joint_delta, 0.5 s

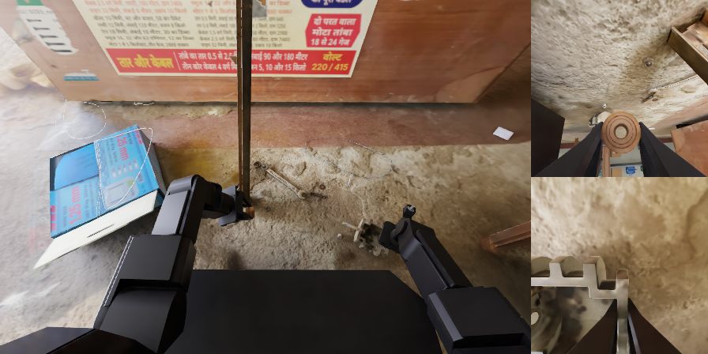R joints -3 17 5 -58 -31 -20 50, 415 -357 49, 12 -6 -99, -47 -88 0, 8. L joints 15 -1 -2 65 113 75 -16, 482 81 140, 9 -60 -80, 100 8 6, 34. Torso joints 312. Base. Camera 218 25 802, 50 1 -86, 0 -100 -1

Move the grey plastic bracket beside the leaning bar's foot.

R499469543416551438564492 L500500500500500500500466 B500500500
